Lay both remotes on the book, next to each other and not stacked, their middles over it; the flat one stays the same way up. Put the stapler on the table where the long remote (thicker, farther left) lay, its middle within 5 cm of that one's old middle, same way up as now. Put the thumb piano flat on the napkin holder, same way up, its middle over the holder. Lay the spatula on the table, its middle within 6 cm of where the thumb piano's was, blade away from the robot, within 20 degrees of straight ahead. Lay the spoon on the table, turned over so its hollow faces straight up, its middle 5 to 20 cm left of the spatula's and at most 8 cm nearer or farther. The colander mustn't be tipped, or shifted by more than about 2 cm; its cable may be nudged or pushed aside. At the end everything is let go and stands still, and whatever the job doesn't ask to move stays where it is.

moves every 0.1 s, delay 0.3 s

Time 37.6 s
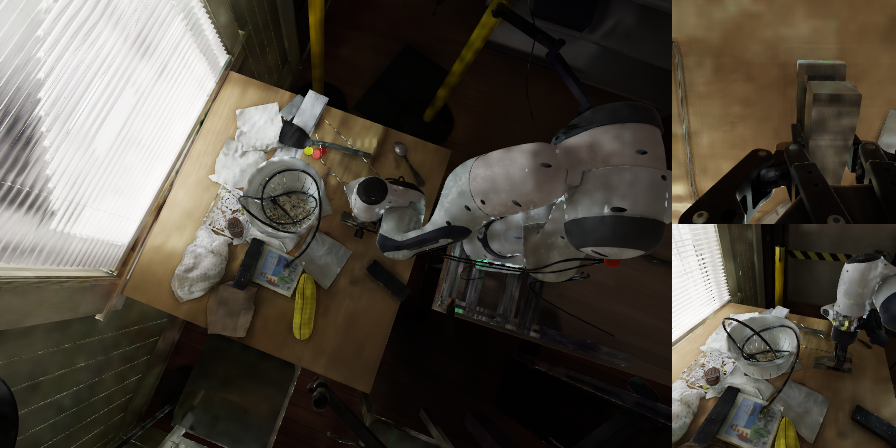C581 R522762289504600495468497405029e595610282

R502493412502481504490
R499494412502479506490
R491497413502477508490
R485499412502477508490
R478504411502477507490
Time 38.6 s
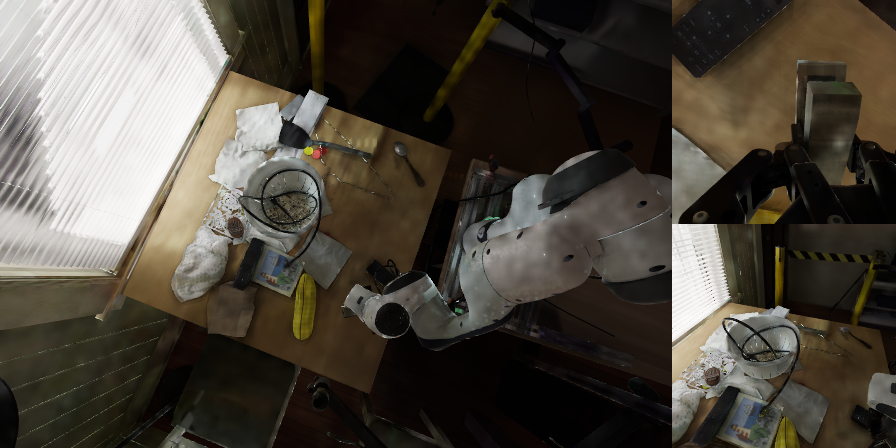C581 R523759221495600497524498403029e594612266

R468543471504496495490
R471542483504499495490
R477533491504500496490
R481524494504500497490
R486514496504499499490
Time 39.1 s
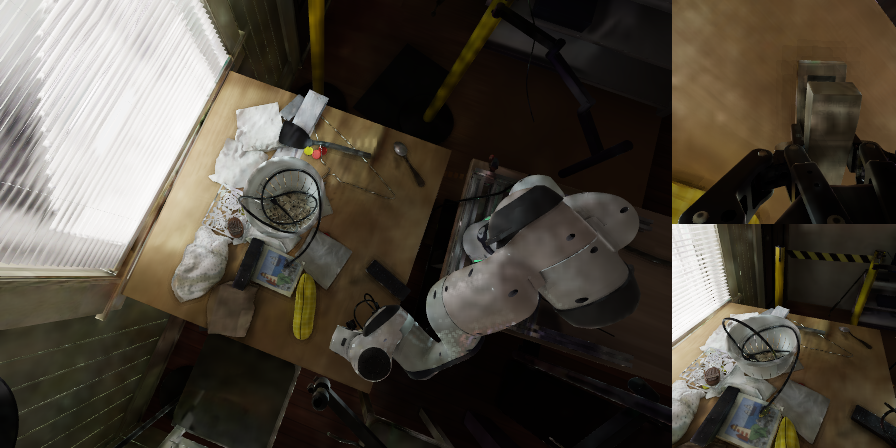C581 R515766200497600496540498408029e581620257

R489507497503499500490
R491504499503499500490
R493502500503499500490
R494502500503499500490
R494503500503499500490
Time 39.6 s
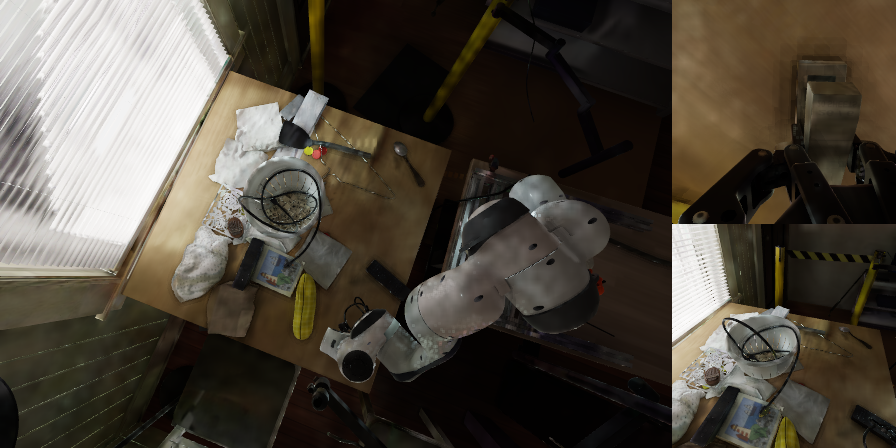C581 R511774198501600497539497408029e573628254

R495503500
R497503499
R498502499
hold
hold
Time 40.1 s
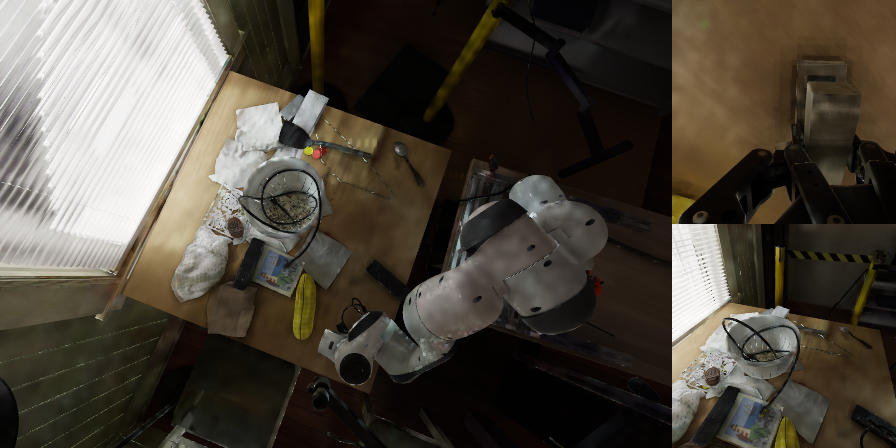C581 R509775198501600499541499409029e572628254

hold
hold
hold
hold
hold
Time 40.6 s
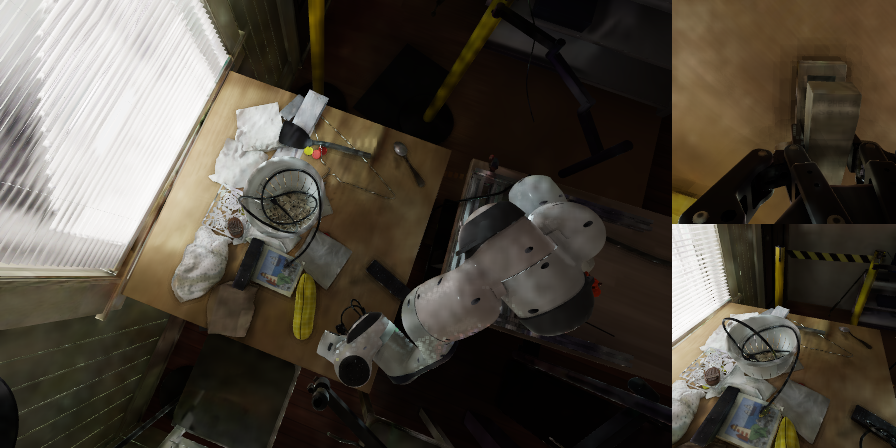C581 R509775197500600500541500409029e572629253

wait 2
R501500501500500500525
R501500501500500500525
R501501501500500500525
R501500501500500500518
R502500501500500500509
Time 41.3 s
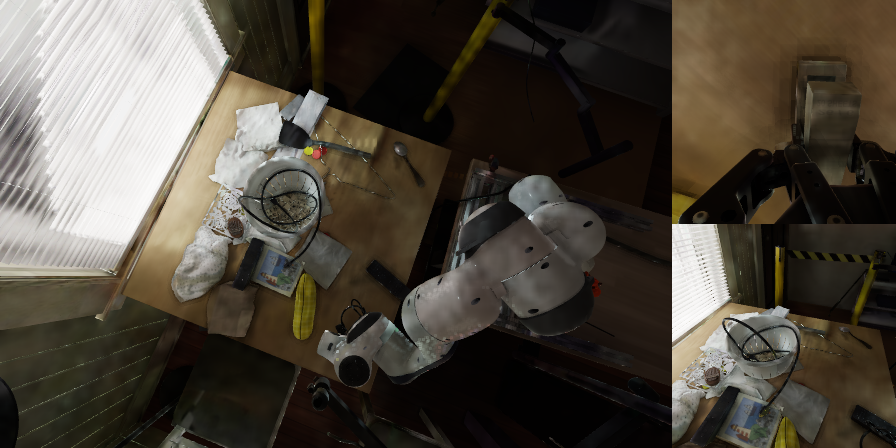C581 R509775197500600500540500408029e572629253

hold
hold
hold
hold
hold
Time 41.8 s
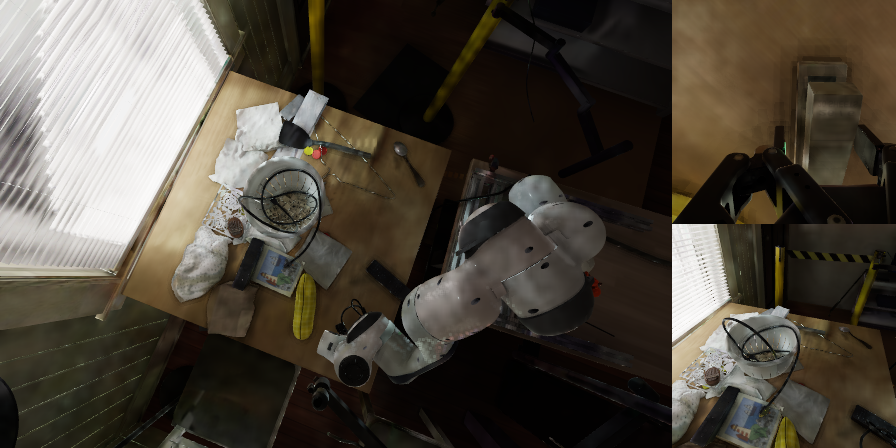C581 R509775198501600500540500408054e573628254

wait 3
R505488502500500502500
R510477504501500503500
R519459508501500504500
R526444513502501506500
R543440524500508503500
R557441534499514500500
R568454550497526494510
R571465562496534491510
R561481572496542490512
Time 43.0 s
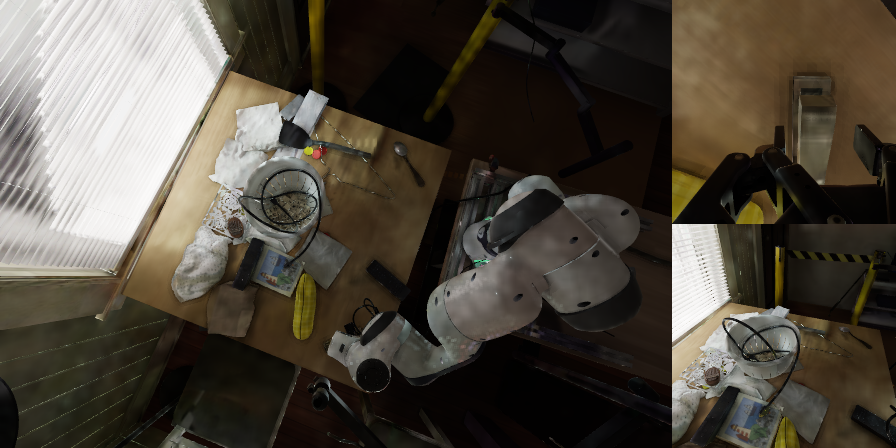C581 R516762200496600501537502407054e583619257

R550493576496547489505
R536505576496549489509
R525513574497550489505
R514517563497545490506
R506518552498539491500
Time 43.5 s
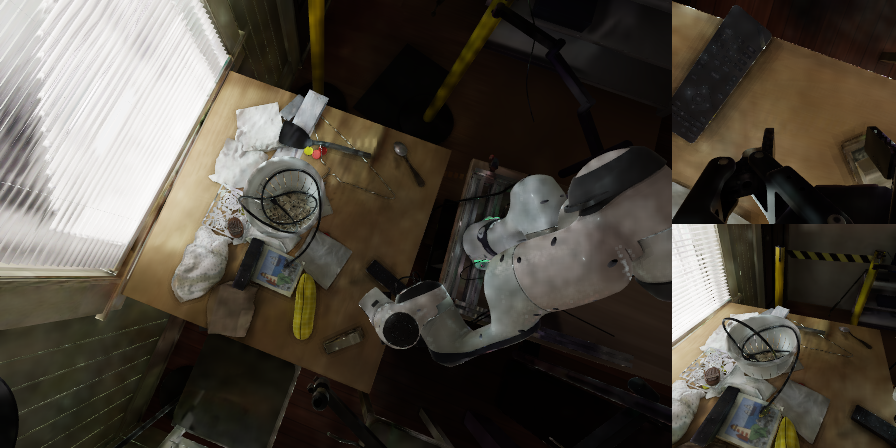C581 R536754223507600496490497401070e604608268

R500515536498530494500
R497514525498524495500
R496512515498517497500
R495511510499513498500
R495508505499508499500
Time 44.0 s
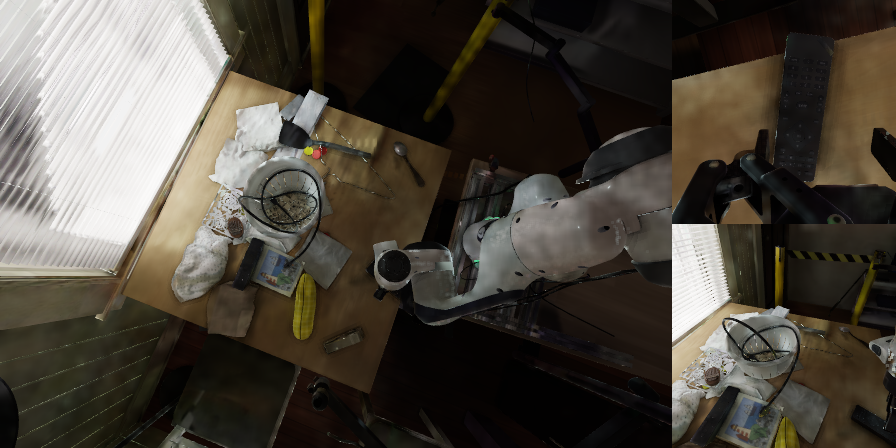C581 R542759246515598489442500419077e607607273

R495506501499505500500
R494504499498503500500
R494503498498503500500
R494503498
R494503499
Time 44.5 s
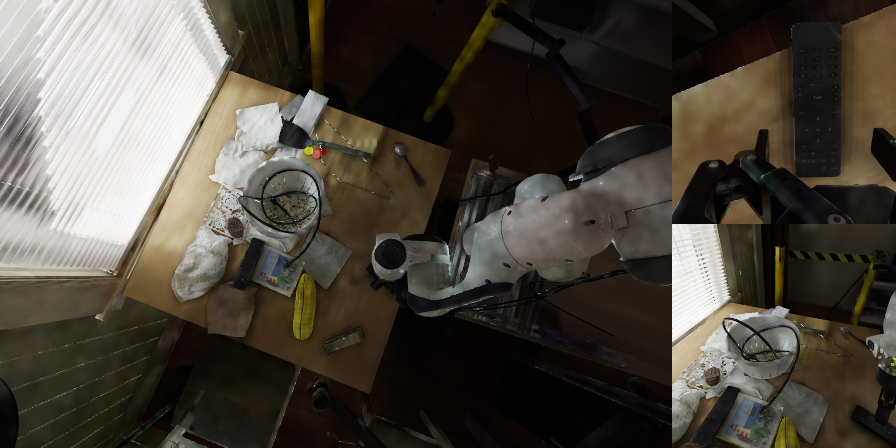C581 R542761250516598487433501426077e604607273

R494503499
R495502499
R496501498
R498501498
R499500498
